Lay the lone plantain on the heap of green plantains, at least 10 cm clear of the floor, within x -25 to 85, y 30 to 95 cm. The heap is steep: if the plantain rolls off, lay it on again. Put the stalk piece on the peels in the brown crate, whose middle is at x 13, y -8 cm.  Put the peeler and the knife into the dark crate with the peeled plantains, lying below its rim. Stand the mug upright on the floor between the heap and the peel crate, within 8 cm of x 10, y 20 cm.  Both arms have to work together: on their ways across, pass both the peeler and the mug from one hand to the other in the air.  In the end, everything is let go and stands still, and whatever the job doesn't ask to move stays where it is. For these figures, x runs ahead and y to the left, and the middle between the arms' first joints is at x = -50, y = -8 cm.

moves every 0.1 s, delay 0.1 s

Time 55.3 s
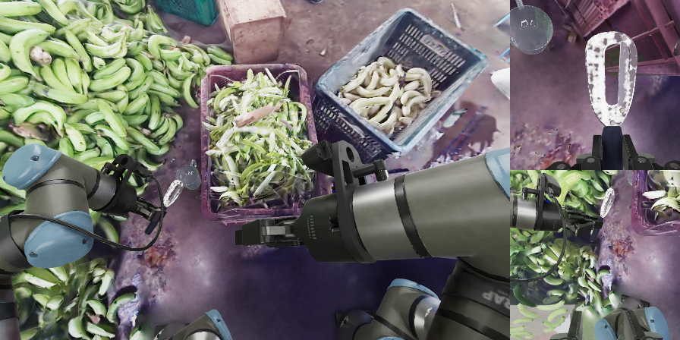C572 R504598251433574496574567503039 L445665271537593492582463456020

L536449494495486492490
L540452493496487492490
L544454493497487492490
L545454493497488492490
L546454492496488493490
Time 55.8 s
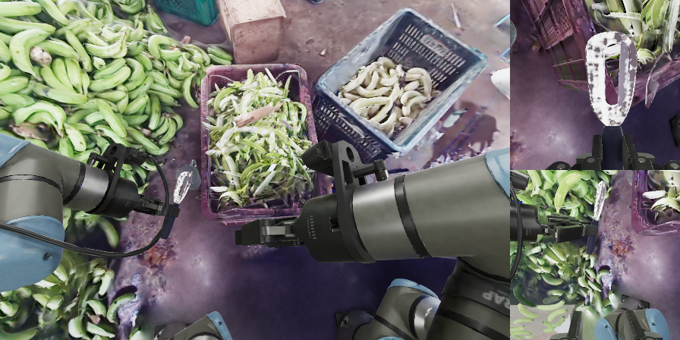C572 R504598251433574496574567503039 L462642268551586495583450477020

L546455492496488493490
L546455492496488493490
L545456492497488492490
L539461493497490494490
L534467494497491494490
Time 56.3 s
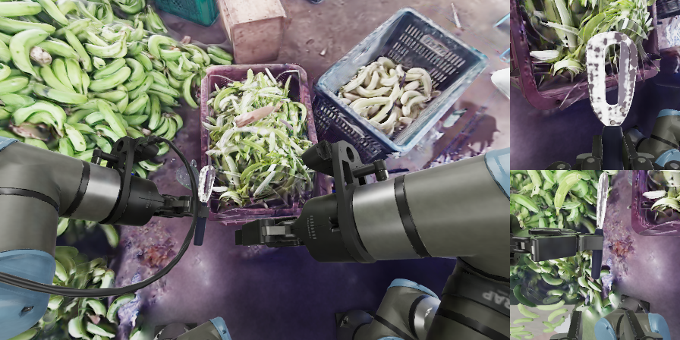C572 R504598251433574496574567503039 L485620264562579501579438498020

L523477496498494496490
L516484497499496497490
L507492499
L504496499
hold
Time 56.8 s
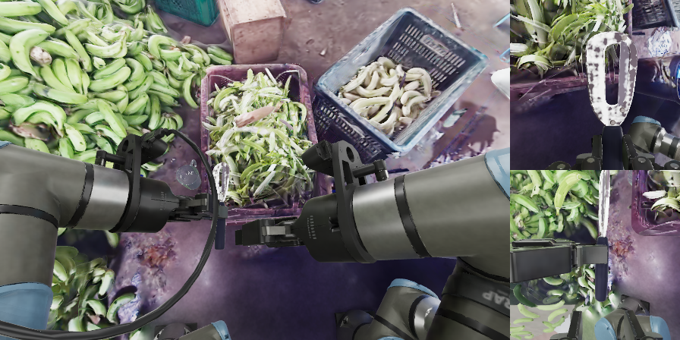C572 R504598251433574496574567503039 L491613263564576503576436504020

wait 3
R497504500
R493508500
R490511499
R490512499
R490512499
R490512500
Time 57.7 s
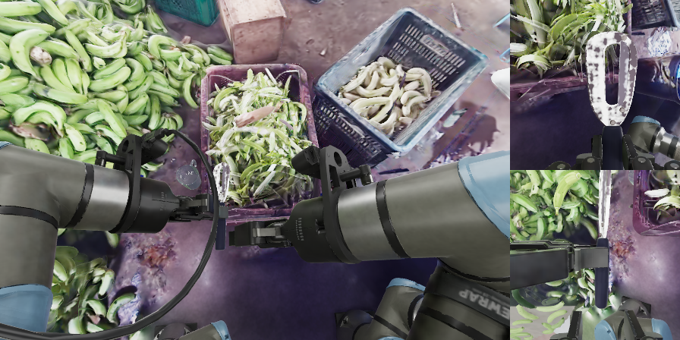C572 R501602251433574496574567503039 L492613263564576503576435504020

R490511500
R490512499
R490512499
R490512499
R490511500
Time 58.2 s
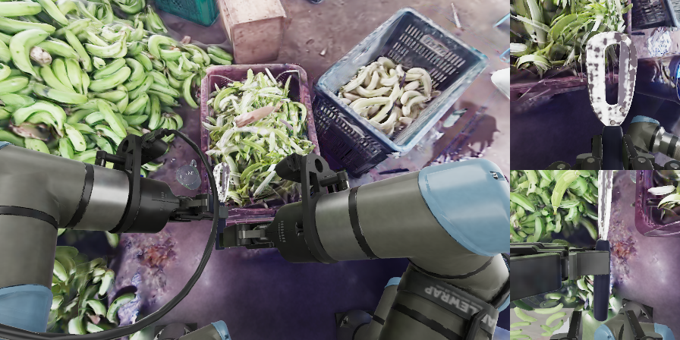C572 R496607251433574496574567503039 L492613263564576503576436504020

R489511499
R489511499
R490512499
R492510500
R494508500
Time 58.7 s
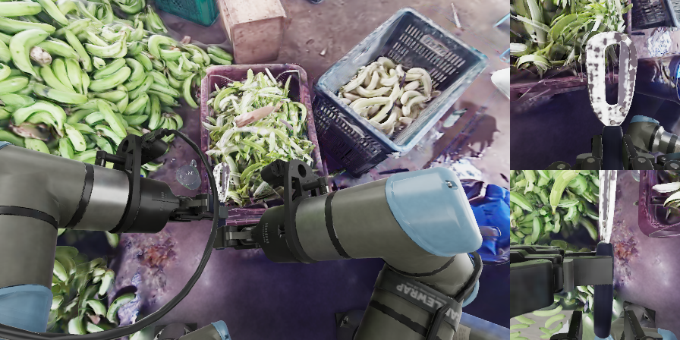C572 R492612251433574496574567503039 L492613263564576503576436504020

R495504500
R496504499
R498502499500500499460
R499501499500500500460
R500500500500500500461
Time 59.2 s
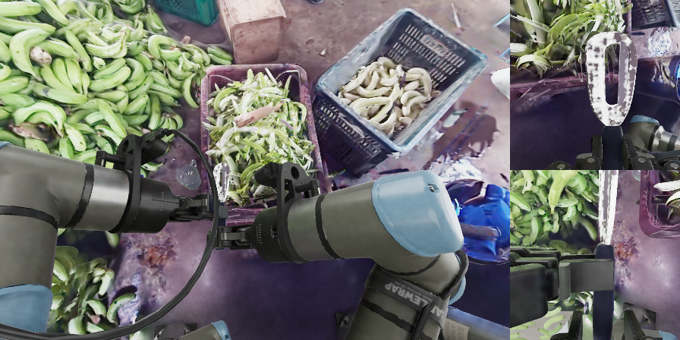C572 R491614251433574496574567503023 L492613263564576503576436504020

R499500500500500500477
R500500500500500500483
R500500500500500500483
R500500500500500500483 L499500500500500500528
L499500500500500500528
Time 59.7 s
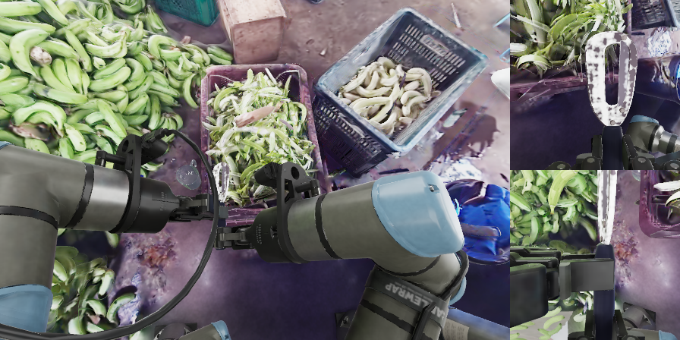C572 R491614251433574496574567503017 L492613263564576503576435504020

L499500500500500500528
L500500501500500500519
L496496500500500500507
L492491500
L489488500
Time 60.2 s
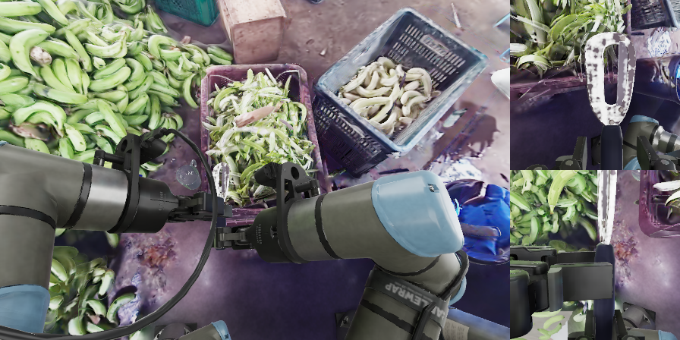C572 R491614251433574496574567503017 L491612263564576503576435504048

L490489500
R504497501500501498490 L490490500500500500505
R508494503500501496490 L490490499500500500505
R518487506500502492490 L485483499500500500520
R525482508500503489490 L480477499500500500515
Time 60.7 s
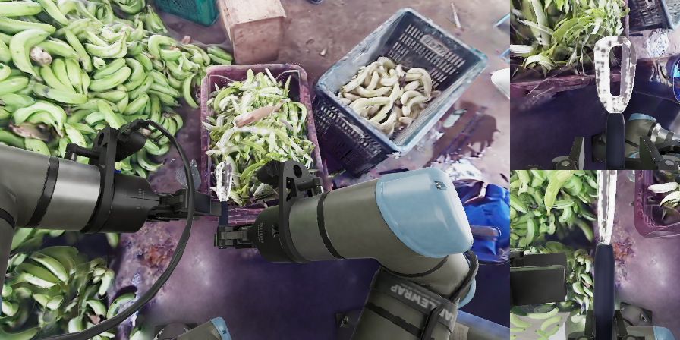C572 R493612251436577497577564502017 L486606262565576503576435504053

R530478509500504487490 L476473500500500500528
R529479509500504487490 L476473499499500500516
R523484507500503490490 L481479499499500500519
R516489505500502493490 L486485500500500500507
R508495502500501497490 L493494500500500500505
